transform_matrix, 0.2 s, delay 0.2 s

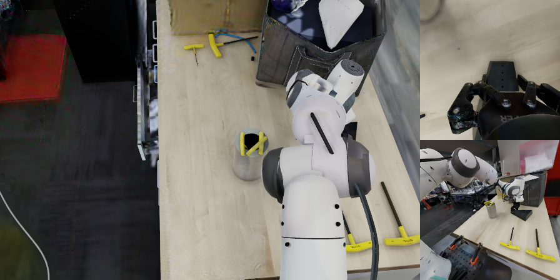R 712 -223 11, 5 15 -99, 94 -35 -1, 78. Camera -76 181 1197, 56 -4 -83, -9 -100 -1
matrix: 0.344 0.938 0.050 0.712 0.925 -0.348 0.154 -0.223 0.162 -0.007 -0.987 0.011; gripper: 0.078

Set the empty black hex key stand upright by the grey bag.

matrix: 0.308 0.950 0.056 0.677 0.936 -0.313 0.163 -0.282 0.172 0.002 -0.985 0.019; gripper: 0.039
